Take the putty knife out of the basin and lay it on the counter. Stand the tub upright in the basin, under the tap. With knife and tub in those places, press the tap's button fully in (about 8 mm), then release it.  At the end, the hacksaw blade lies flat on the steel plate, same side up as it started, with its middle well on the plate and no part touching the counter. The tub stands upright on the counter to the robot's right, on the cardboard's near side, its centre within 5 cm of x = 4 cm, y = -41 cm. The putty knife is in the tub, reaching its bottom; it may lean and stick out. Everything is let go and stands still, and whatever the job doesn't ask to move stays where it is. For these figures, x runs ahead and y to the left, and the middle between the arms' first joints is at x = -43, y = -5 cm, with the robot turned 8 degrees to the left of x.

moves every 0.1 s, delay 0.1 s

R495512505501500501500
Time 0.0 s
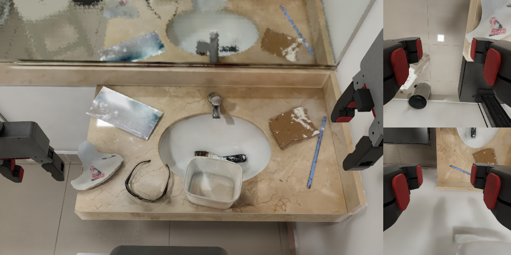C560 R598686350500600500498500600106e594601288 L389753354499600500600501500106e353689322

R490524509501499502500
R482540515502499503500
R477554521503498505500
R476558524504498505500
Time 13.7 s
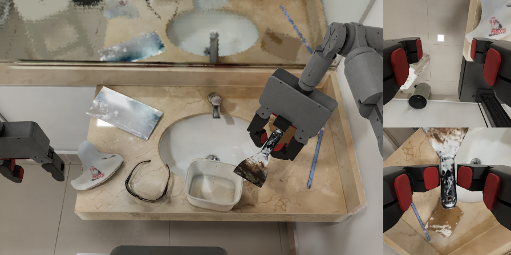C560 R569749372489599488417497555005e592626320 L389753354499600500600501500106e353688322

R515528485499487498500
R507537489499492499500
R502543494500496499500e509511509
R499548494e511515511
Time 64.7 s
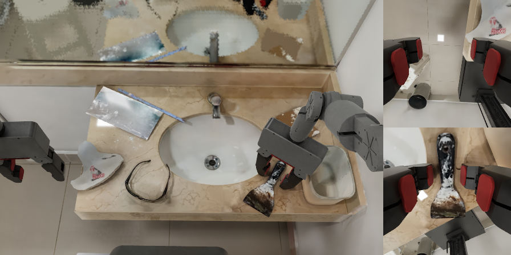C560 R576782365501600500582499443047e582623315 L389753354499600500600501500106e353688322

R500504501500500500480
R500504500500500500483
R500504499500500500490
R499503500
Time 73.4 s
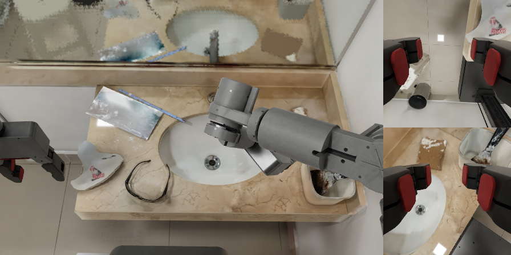C560 R562735373542581541566504425040e572614303 L389753354499600500600501500106e353688322

R437513528503468496500
R439516530503469497492
R442519532503470497476
R445520532503472497500
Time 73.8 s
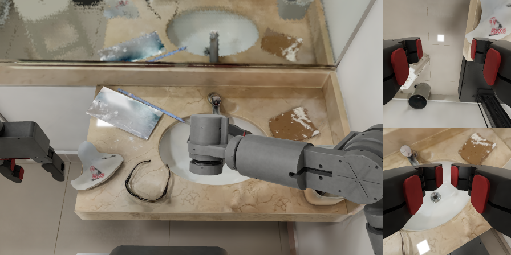C560 R536742385522577560593503462024e565616302 L389753354499600500600501500106e353688322

R447523534503473497505
R450525535503474497488
R451527536503474497496
R450527536503475497500
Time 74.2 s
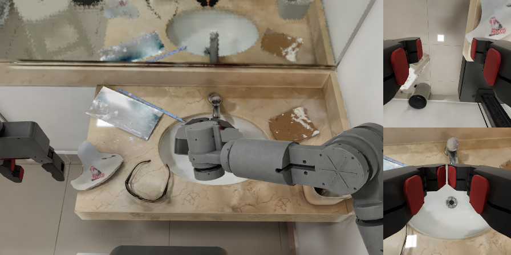C560 R515752401500573568600499501008e563625309 L389753354499600500600501500106e353688322

R450528535502475497507e507535531
R452529536502475497500e512540535
R458530532502479498500
R463528531502482498500
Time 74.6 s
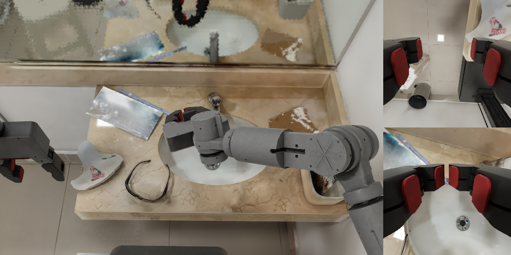C560 R494763416479571567593494535010e565640320 L389753354499600500600501500106e353688322

R473528527501487498496
R482529523500491499500
R490525522500495500500e506540514
R496526520
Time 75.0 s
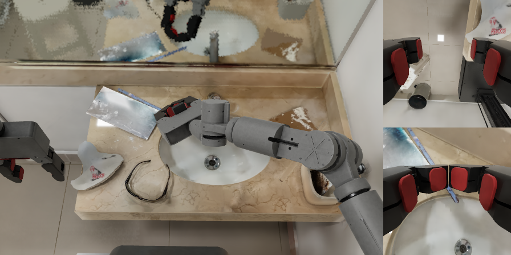C560 R486773426471571565587491549001e567654327 L389753354499600500600501500106e353688322

R498520515
R500517509
R498508504
R499502501
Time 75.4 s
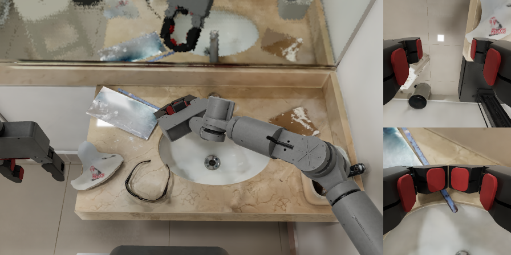C560 R486781432471571564587492549001e568665330 L389753354499600500600501500106e353688322

hold
hold
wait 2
R498502500
R497505500
